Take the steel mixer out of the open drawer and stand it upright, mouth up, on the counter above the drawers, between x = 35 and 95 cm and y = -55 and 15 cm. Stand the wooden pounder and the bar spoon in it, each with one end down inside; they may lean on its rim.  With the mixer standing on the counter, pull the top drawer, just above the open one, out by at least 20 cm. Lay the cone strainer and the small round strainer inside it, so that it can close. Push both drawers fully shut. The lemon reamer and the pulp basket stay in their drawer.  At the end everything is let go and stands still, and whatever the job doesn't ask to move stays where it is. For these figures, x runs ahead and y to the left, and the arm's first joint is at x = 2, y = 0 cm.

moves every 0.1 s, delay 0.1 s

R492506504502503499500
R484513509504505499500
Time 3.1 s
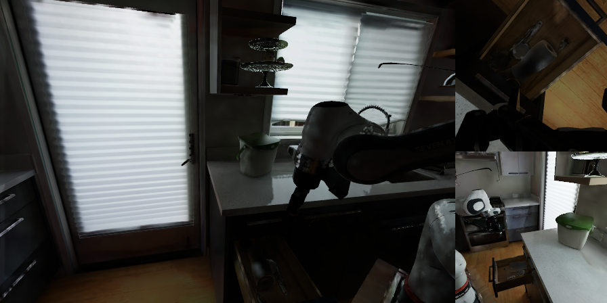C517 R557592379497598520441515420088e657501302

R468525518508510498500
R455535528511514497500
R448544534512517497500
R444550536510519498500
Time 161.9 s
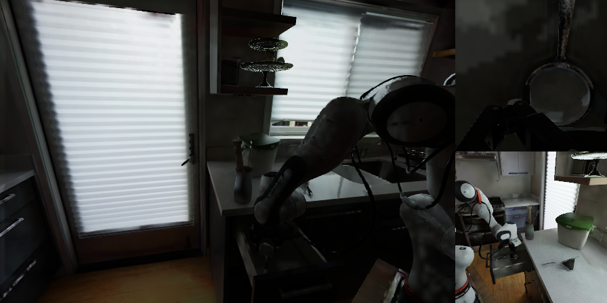C517 R544659404502600499402502517066e587505345

R501503504
R501502504
R500501504501500502516
R501501504501500502516
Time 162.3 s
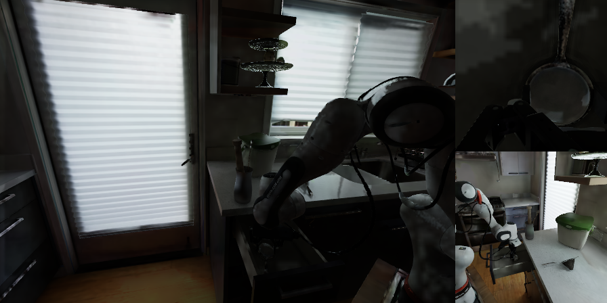C517 R544659405502600499402502517066e586506345

R501502503501500502516
R502502502501500501509
R502501500
R502501499
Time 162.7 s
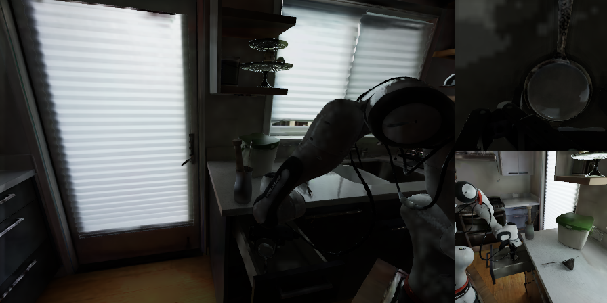C517 R544660406500600500402500517082e586506345

R501500498
R501500498
R501499498
R501499498
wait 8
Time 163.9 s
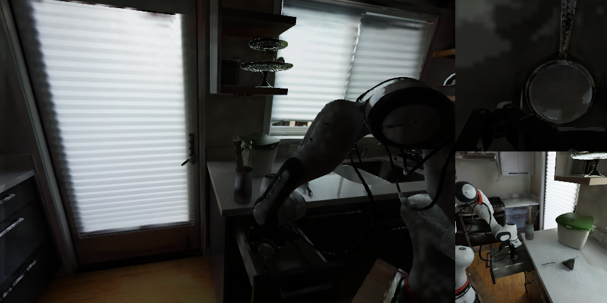C517 R544660406500600500401500517082e586506345

hold
hold
hold
hold
hold
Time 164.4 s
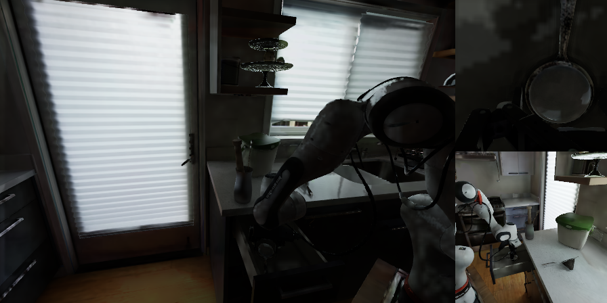C517 R544660405500600500401500517082e586506345

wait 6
R500491500
R500482501
R503464501499499499500
R507450500497499499500
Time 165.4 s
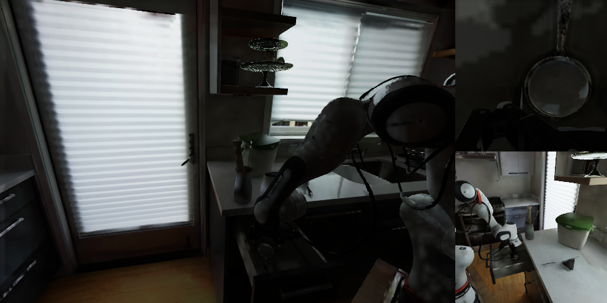C517 R544658407500600502402500518082e588504344

R516439500493499498500
R523433501490500497500
R533432504488500496500
R538432508487500495500
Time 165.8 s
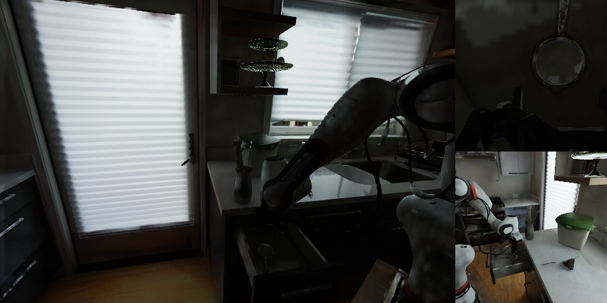C517 R548642409504600499401504517082e602498345

R541432513487500495500
R541432519488500494500
R543435527491500494460
R545438534493499494460
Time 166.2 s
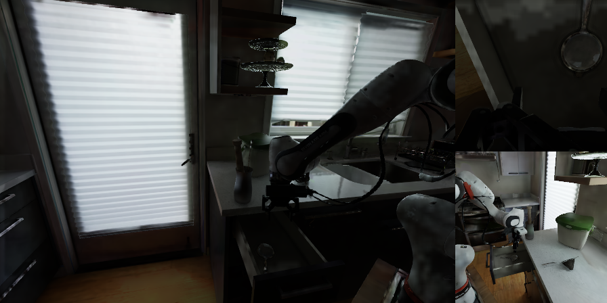C517 R559625412508599486402510516080e623493349

R547445542496499495460
R548450548497498496464
R549458554500497498474
R549463559502497499484
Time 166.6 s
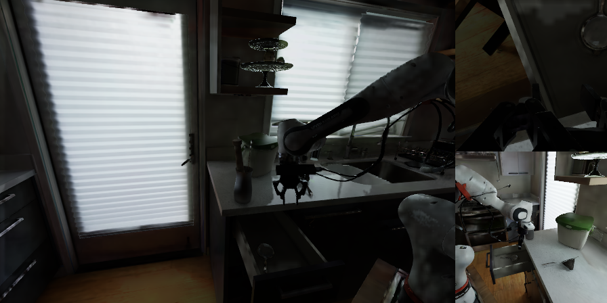C517 R572610423510598481402513517043e634493351

R549469562504497500494
R548472564505497500500
R548475566506497500500
R548477569507496500500
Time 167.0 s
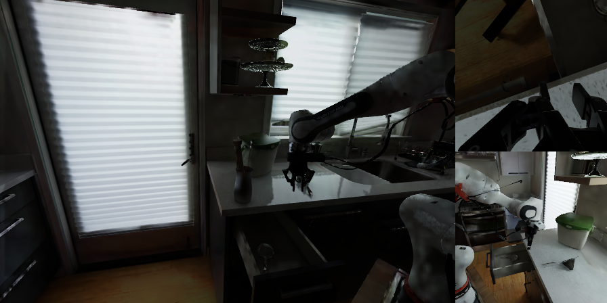C517 R584603439506599485402508518032e636493352

R546478571507497500500
R543479573508497500500
R543480575509497499500
R544481577510497497500
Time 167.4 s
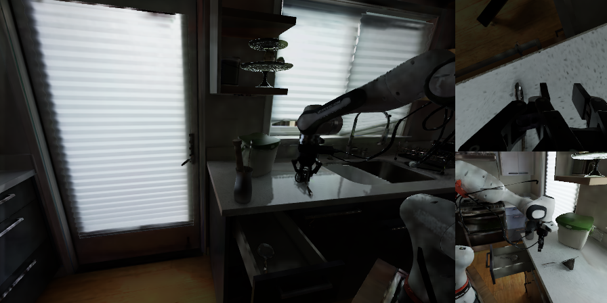C517 R597598456498599489402500518032e630494354

R539485569509496496500
R533490560507496495500
R523495546505496495500
R515497536503496496500
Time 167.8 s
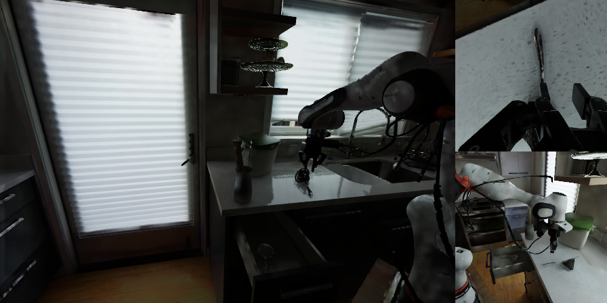C517 R609593473497600498402498518032e615496357

R507498524502496497500
R503499517501496498500
R500499512500497498500
R499499510500497499500
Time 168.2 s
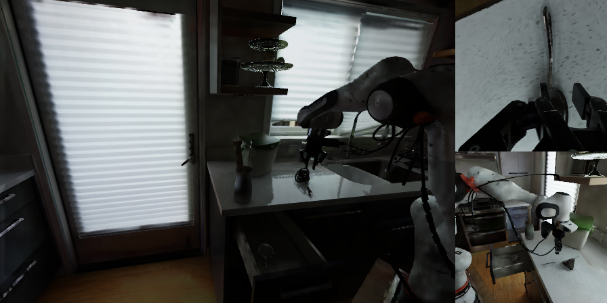C517 R612593478499600500402499518032e611499361

R499499509500497499500
R499499508499497499500
R500499507499497499500
R500500504
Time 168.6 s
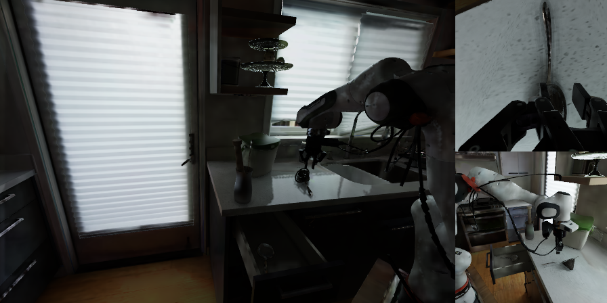C517 R612593480499600501401499516032e610499361

hold
hold
R500499498
R500498498
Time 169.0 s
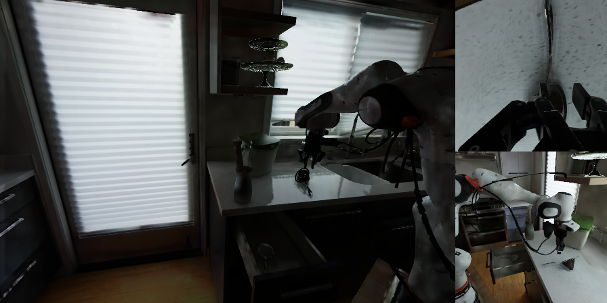C517 R612593481501600500401501515032e607501363

R500498498
R500498498
R500499498
R499499498
R499499498
R499499498
R499499498
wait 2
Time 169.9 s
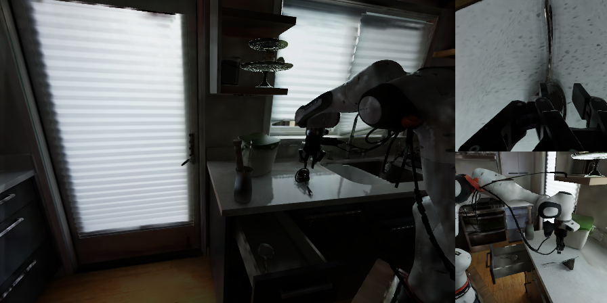C517 R612592481500600500401500515032e608500363

hold
R500502499
R500502499
hold
hold
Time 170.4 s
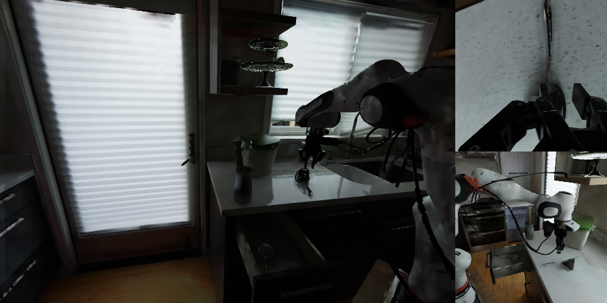C517 R612592480500600499401500515032e608500363

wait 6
R501505501501501500492
R501511501501501499492
R501522501501501499495
R500530502
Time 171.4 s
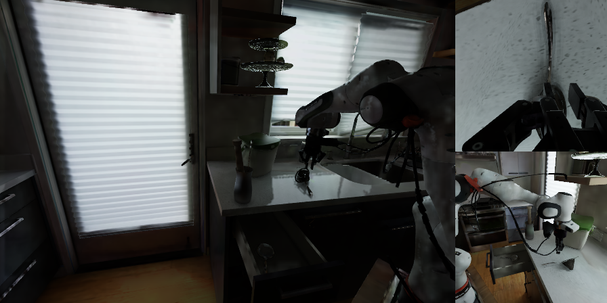C517 R612594479500600499401500515024e608500363

R500537504
R500541506501502500500
R502542508
R504543509
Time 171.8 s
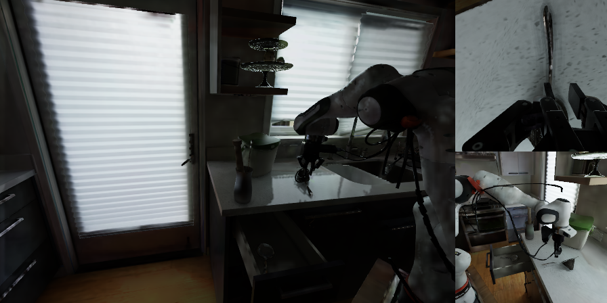C517 R611603478499600498401500516024e607501364

R505538510
R505534510
R504527510
R504522510
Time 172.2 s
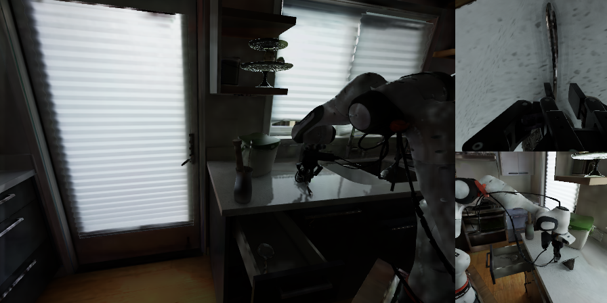C517 R611612478500600498401500517024e603504367

R504517509
R504514509
R503512509
R503511509
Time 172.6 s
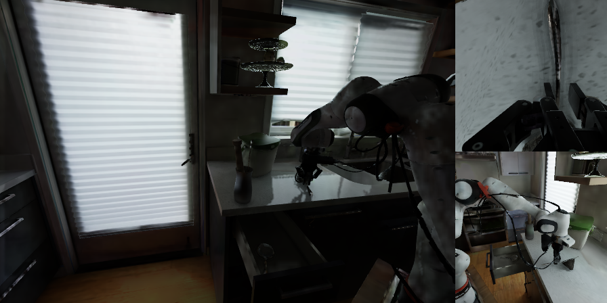C517 R611616478500600498401501517024e602505368

R503510508
R504509508
R504508508
R504507508
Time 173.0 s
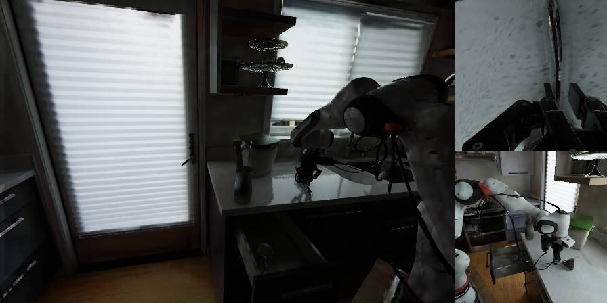C517 R611617478500600498401501517024e602505369

R503507508502500500476
R503507508502500500476
R503506507502500500480
R503505505501500500490
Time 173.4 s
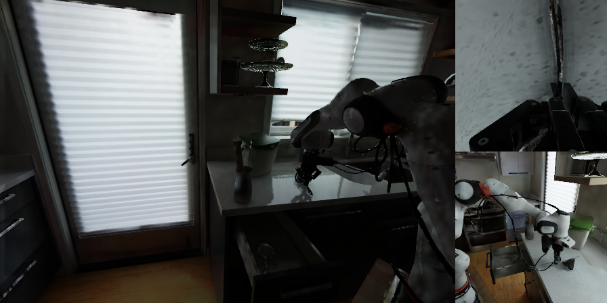C517 R611618479500600499401500517008e602506369

R502504503501500499494
R501504501500500499494
R501504500500500499494
R501504500
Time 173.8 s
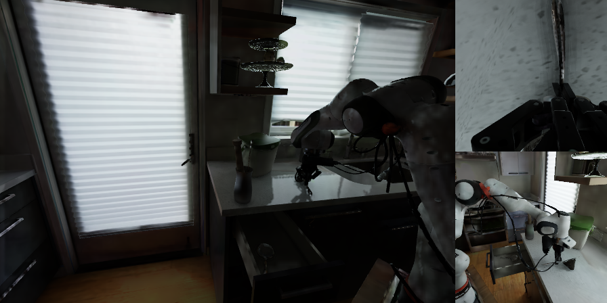C517 R611618480499600500401499517006e602506369

R501504500
R501504500
R501504500
R501504500
R501504500
R501500499
R501495499
R501487499
R501479499
R501467499
R501457498
R500455495
R499457492497501500495
R499467490497502500495
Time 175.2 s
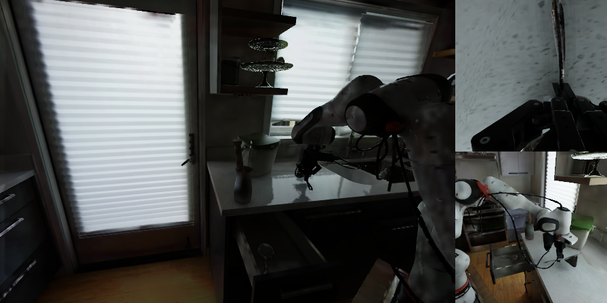C517 R612611483499600503401499515006e603505368

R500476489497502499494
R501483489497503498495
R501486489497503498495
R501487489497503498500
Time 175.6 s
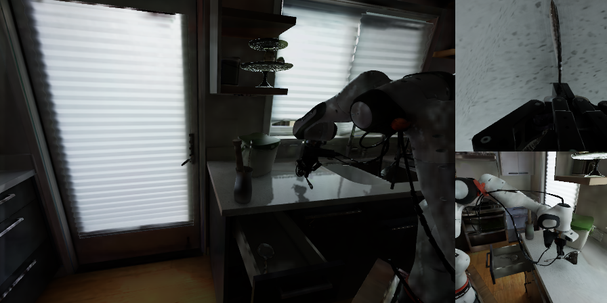C517 R611607483498600503401498514002e605503367

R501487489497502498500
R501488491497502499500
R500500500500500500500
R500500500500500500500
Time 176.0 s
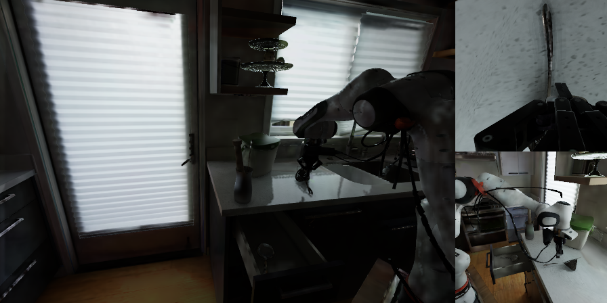C517 R611604481500600501401500516000e606502366

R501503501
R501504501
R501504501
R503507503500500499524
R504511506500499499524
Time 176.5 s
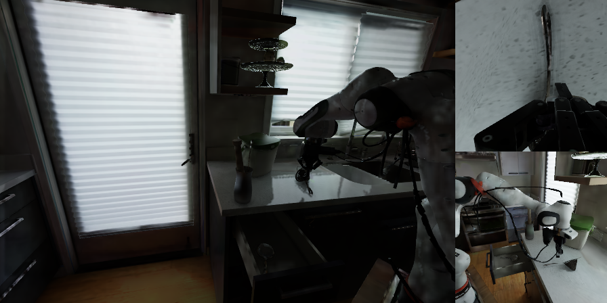C517 R611604481500600501401500516002e606502366

R506515508499499499520
R507518510499499499511
R506519511
R503519511
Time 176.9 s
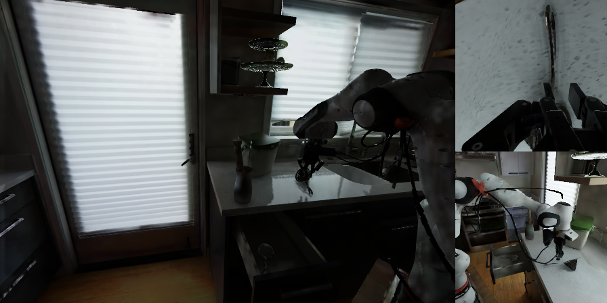C517 R613606481501600499401501517024e606503367

R500522511
R499526511501497501500
R499528511502497501500
R500530512503498501500
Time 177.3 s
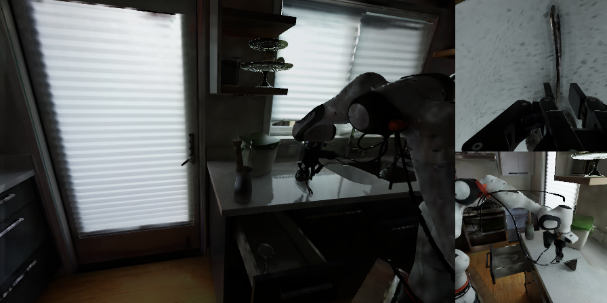C517 R613610480502600497401502517024e604504369

R500528512503498502500
R500526511503498502500
R501522510503498502500
R501519509503498502500
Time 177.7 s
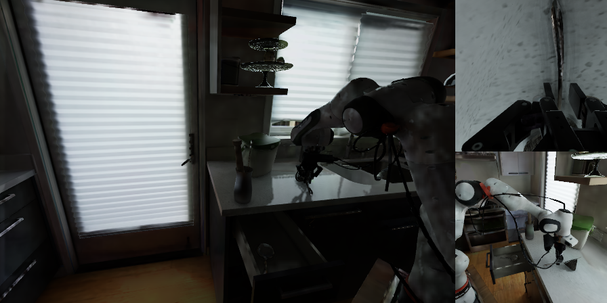C517 R613615481502600497401503517024e603506371

R500517509503498502500
R500516509503498502500
R500514509503498502500
R500512509503498502500
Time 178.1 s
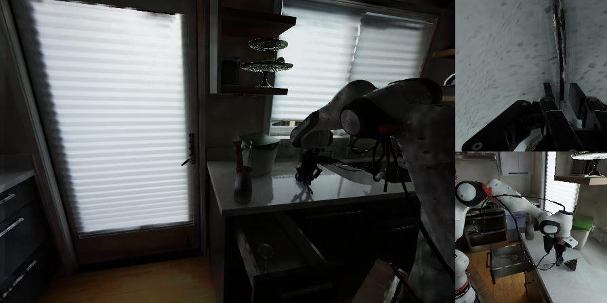C517 R613617481503600497401503517024e602507372

R500511508503498502500
R500511508503498503500
R501510507502498502476
R502507504501499501476
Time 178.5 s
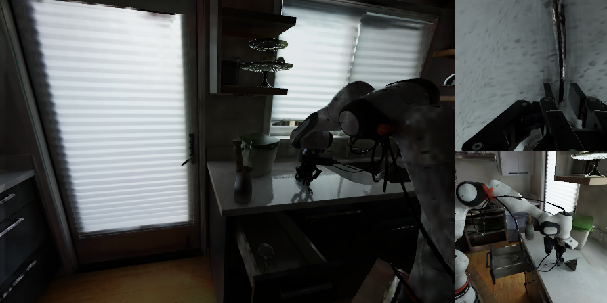C517 R613619483501600499401501516022e602508372

R501503502501499500480
R499500501501500500490
R498499500500500500493
R498499499500500500494
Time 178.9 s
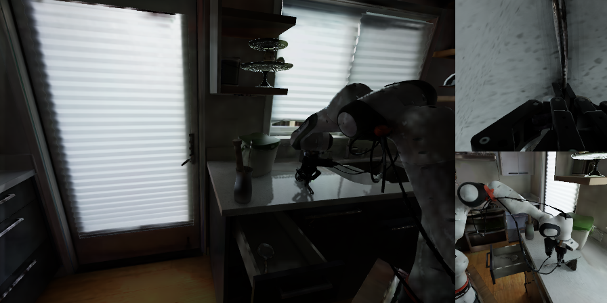C517 R614621484501600500401501515007e601509373

R498500499500500500494
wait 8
R500496499
R500492499
R500483499
R501474499
R502464499
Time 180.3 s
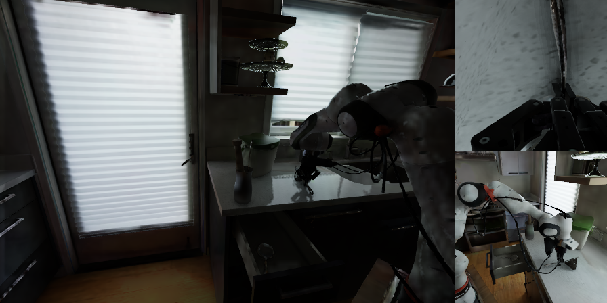C517 R613620484501600500401500514006e601508373

R504455498
R505455496
R505459495
R506470495498502499494
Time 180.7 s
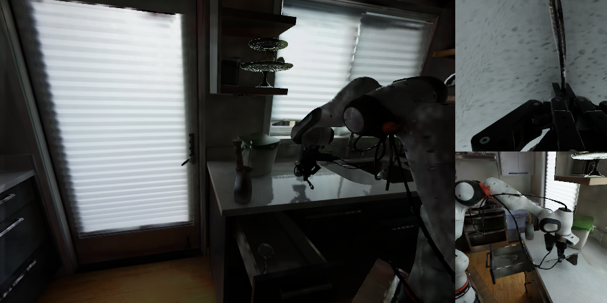C517 R612612485499600502401499513006e604506370

R506479495497502498494
R507486495497502498494
R508489496497502497494
R508489497498502497494
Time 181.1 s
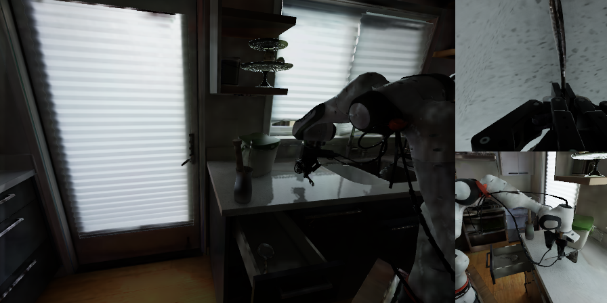C517 R611608484498600502401498513006e606504369

R508489497498502497494
R506490498498501498494
R503492499
R501495499
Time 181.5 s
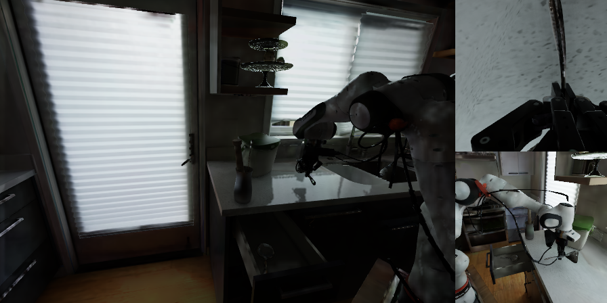C517 R613606484500600500401500515006e606504369

hold
hold
hold
hold
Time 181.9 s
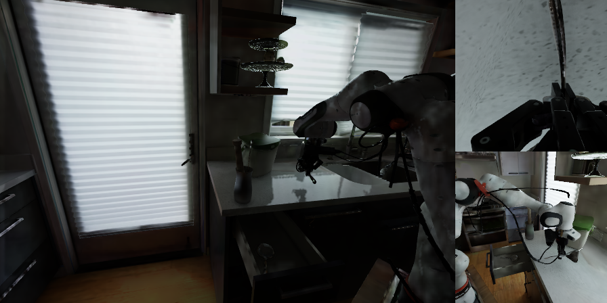C517 R613605483500600499401501515006e606503368

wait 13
R495500492
R490499482
R481497464
R474494450502502500494
R468492440502502502494
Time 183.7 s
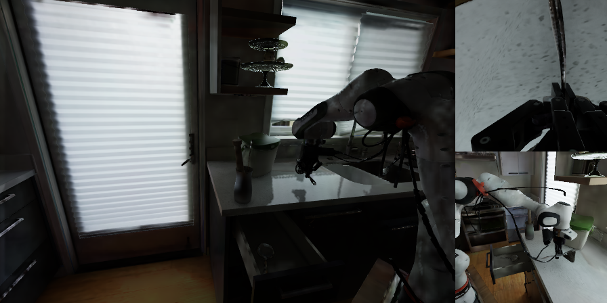C517 R611606478503600498401504514006e608501365

R463493434502502504494
R462494431502501507494
R462495430502501508494
R461494430502501509494
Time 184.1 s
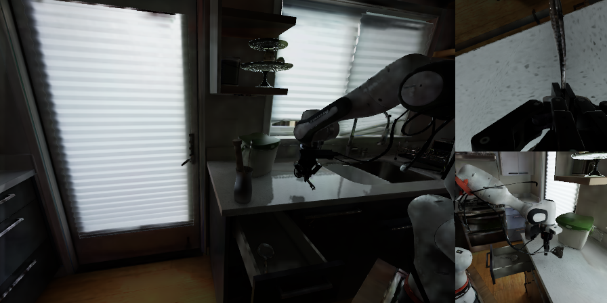C517 R602604461509600498402509515006e624494354

R460492431502501509494
R461491433502502508494
R465491434502502506494
R469492434501502504494
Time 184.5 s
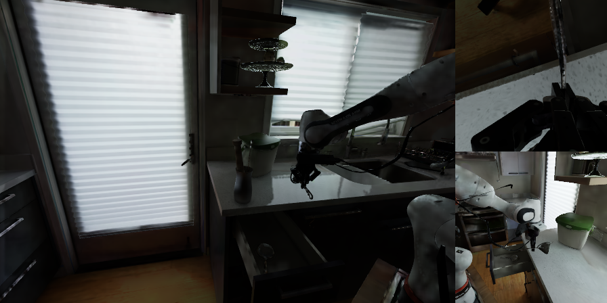C517 R590603441504600499401504515006e646493346

R472493434501502503494
R473493434500502502494
R475493435
R475497436
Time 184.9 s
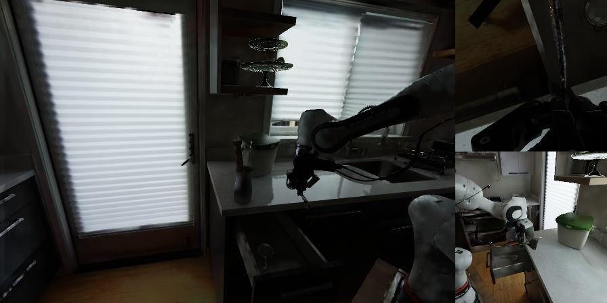C517 R578601422501600500401501515006e657495341

R475501437500503500494
R476511441500503500494
R476520445
R479532457
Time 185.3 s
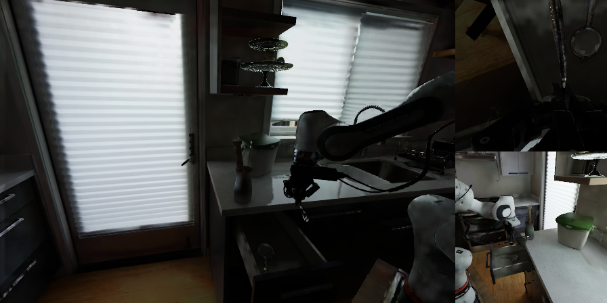C517 R570602404501600500401501516006e661496338

R480542467500503501494
R484550480500503502494
R487557490500503501494
R490561498
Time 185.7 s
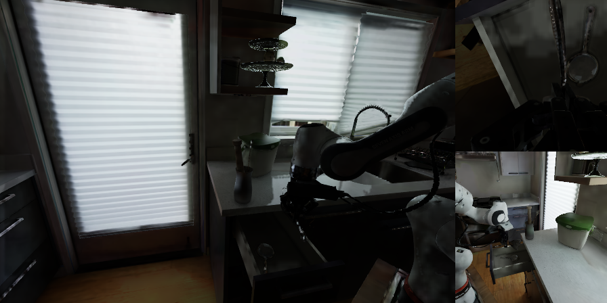C517 R565613393500600500401500516006e658495339

R492563504
R494563507500503499494
R495563508500503499494
R495561508
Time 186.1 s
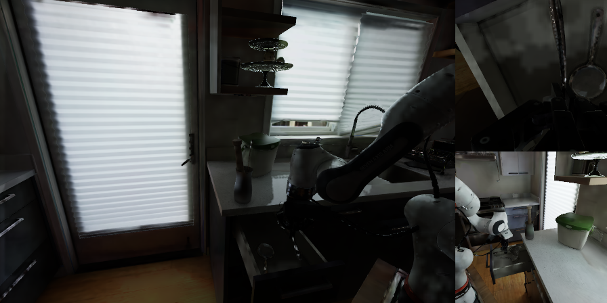C517 R563629392499600500401499517006e645493344

R497559508
R498554510
R500550512
R502542514503500498494
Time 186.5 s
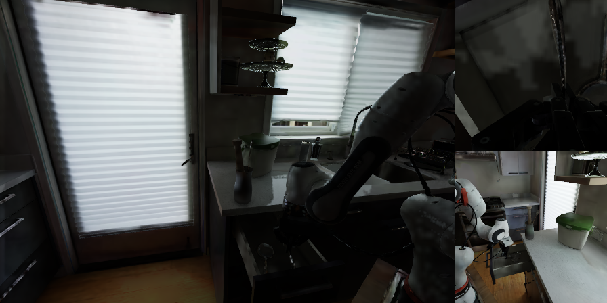C517 R561645390498600498402499519006e625492347

R502535515503499498494
R501527515503499498494
R499521514503499498494
R500516515503500499494
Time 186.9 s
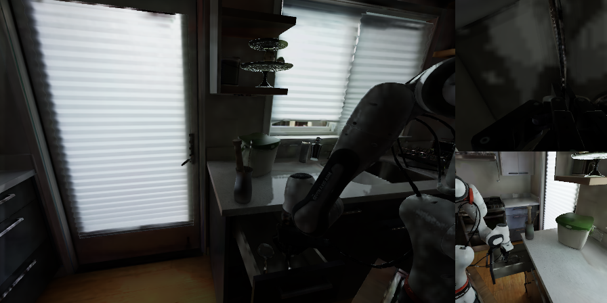C517 R562654390500600498402500519006e609495346

R501513514
R501509514
R501506513
R500504512
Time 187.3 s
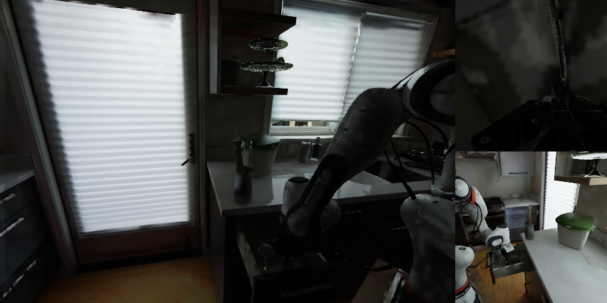C517 R562657391501600499402501519006e603497345

R500503511
R500503511502500501524
R501503509501500500524
R501502506501500500522
